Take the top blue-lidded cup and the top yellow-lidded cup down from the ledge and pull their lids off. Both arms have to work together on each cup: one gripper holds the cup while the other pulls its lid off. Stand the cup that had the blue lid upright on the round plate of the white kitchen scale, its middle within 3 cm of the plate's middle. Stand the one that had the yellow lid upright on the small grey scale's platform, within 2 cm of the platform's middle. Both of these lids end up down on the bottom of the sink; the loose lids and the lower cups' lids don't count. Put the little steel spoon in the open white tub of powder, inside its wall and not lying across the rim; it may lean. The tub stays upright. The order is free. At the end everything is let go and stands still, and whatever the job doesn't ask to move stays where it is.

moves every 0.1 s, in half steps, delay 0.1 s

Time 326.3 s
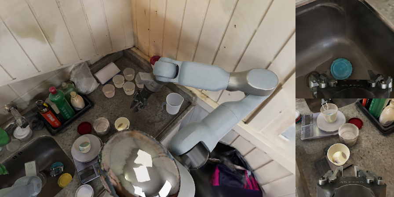C556 R477717375453587485470500595029e598640359 L369773319489588547597500524094e381626239

R556522505506498477500e485416474 L519430477
R539516503506498484500 L516456484e516470459
R537520499506498484500 L516456484e517474457
R548526501507498479500e476434482 L518444478
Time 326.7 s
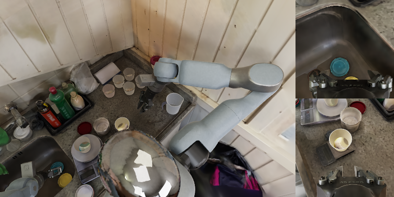C556 R486720376464593489469500595029e596629356 L373763315489588547597500523094e385618230

R556528502506496477500e465416479 L519430480502502501500
R537520502506498484500 L516456484
R533524501504498485500 L516456484
R541534503505498481500e461442491 L519444477
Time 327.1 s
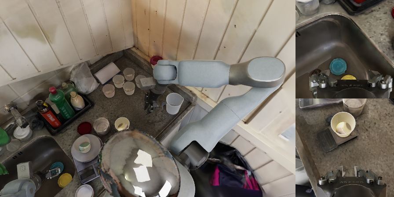C556 R494724377475596492468500595029e592619353 L375752313489587548598500522094e390612223

R551540504508498478500e448428491 L521430478
R537528499506498484500 L514456486
R529526496503498487500 L513462487
R530526501505498488500e456456497 L514462483
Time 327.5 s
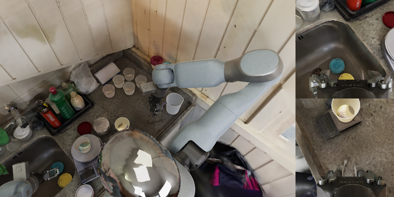C556 R503731379488599496467500595029e584609352 L379741309489587547598500522094e398605215

R528526500505498488500e444446493 L511458486
R528522500502498488500 L510468488500502500500
R521520497500498490500 L509474489
R514514499502500494500e453464495 L505480491e513496477
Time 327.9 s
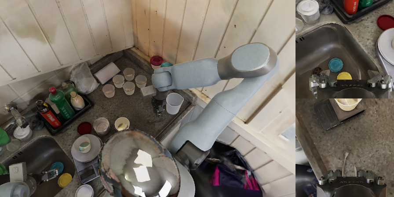C556 R508735379495600498467500594029e576602352 L381734307490587548598500521094e403602209

R510510498501500496500e442454488 L504484493e511498480
R515510497501498493500 L504488495
R511510499 L504490493
R508508499503500497500e460474492 L504492493
